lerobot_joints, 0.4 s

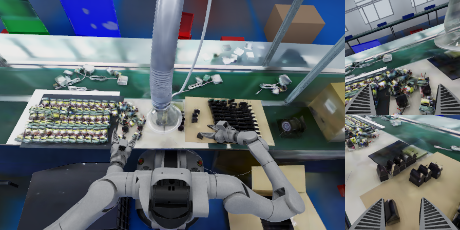R joints -118 -64 22 -124 42 -34 35, 458 -222 72, 51 58 -63, 76 -65 0, 67. L joints 168 44 -24 -166 -27 20 35, 365 263 184, 93 1 -36, -11 -95 -30, 119. Camera -191 9 1245, 54 -1 -84, 1 -100 2
{"right_j1.pos": -118.3, "right_j2.pos": -63.5, "right_j3.pos": 21.9, "right_j4.pos": -123.8, "right_j5.pos": 42.2, "right_j6.pos": -34.2, "right_j7.pos": 34.8, "right_grip.pos": 56, "left_j1.pos": 168.2, "left_j2.pos": 43.9, "left_j3.pos": -24.4, "left_j4.pos": -166.2, "left_j5.pos": -26.9, "left_j6.pos": 20.3, "left_j7.pos": 34.6, "left_grip.pos": 99}

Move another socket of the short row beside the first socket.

{"right_j1.pos": -109.0, "right_j2.pos": -51.9, "right_j3.pos": 15.4, "right_j4.pos": -137.4, "right_j5.pos": 55.1, "right_j6.pos": -56.3, "right_j7.pos": 2.9, "right_grip.pos": 57, "left_j1.pos": 168.2, "left_j2.pos": 43.9, "left_j3.pos": -24.4, "left_j4.pos": -166.2, "left_j5.pos": -26.9, "left_j6.pos": 20.3, "left_j7.pos": 34.6, "left_grip.pos": 99}
